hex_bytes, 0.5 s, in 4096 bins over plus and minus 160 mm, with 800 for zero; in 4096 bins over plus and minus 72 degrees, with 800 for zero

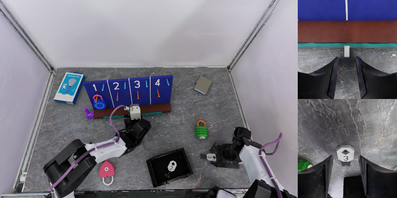R 328 857 133, 1 100 1, -7 1 -100, 54. L -70 851 320, -12 50 86, 99 2 12, 35. Camera 877, 1 88 47, 100 -1 0

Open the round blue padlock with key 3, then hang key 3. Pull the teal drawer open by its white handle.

8037FA8108008008005E37F37FF8177FE7FF8039B5
